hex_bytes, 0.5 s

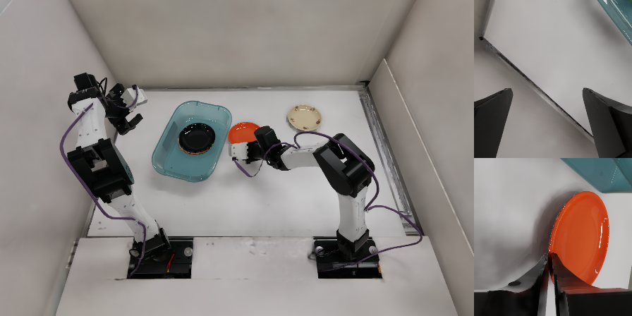R 34 878 562, -63 63 46, -8 -63 77, 6. L -408 723 608, 28 76 59, 54 39 -75, 85. Camera 906, -1 86 51, 100 1 0

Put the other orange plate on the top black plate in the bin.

7CC89D6427E08057F9FFF800800800800800800000
